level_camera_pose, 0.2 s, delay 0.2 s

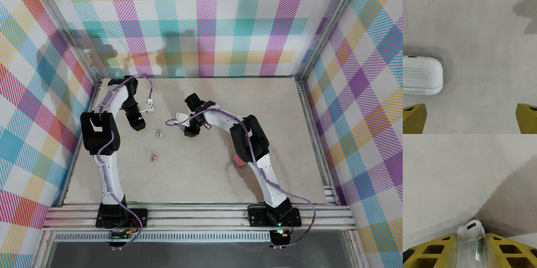R -80 927 551, -45 89 9, 12 -4 99, 21. L -318 881 578, 0 100 -2, 47 -1 -88, 75. Camera 942, -1 87 50, 100 1 0
R480732388455589509512496599021 L421720395500600498547499412075

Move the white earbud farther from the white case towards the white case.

R480732387456590509512496599035 L421720395500600498547498412076
